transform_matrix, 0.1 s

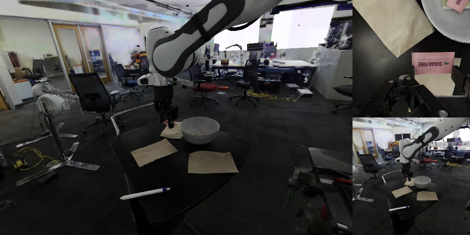R 732 -74 95, 1 -4 -100, -89 46 -3, 60. Camera 417 452 401, 41 -81 -42, -90 -44 -5
matrix: -0.465 -0.885 0.005 0.732 -0.884 0.464 -0.044 -0.074 0.037 -0.025 -0.999 0.095; gripper: 0.060

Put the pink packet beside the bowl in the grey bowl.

matrix: -0.461 -0.887 0.009 0.728 -0.887 0.460 -0.044 -0.077 0.035 -0.028 -0.999 0.108; gripper: 0.044
